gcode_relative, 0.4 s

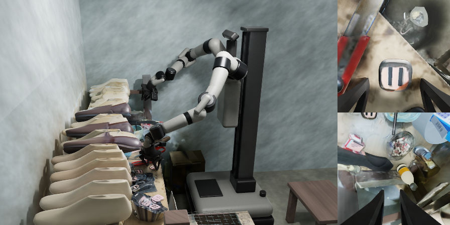R 489 -169 234, 44 -27 -86, 86 38 32, 19. L 459 309 15, -12 -12 -99, -72 70 0, 64. Camera 512 1806 859, -9 -94 -34, -100 9 0

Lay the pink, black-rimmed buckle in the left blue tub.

T1 G91 G1 X0.0 Y0.0 Z0.0 A0.0 B0.0 C0.0 S19.7
T2 G91 G1 X-0.3 Y0.4 Z-1.3 A0.0 B-0.1 C0.0 S64.9
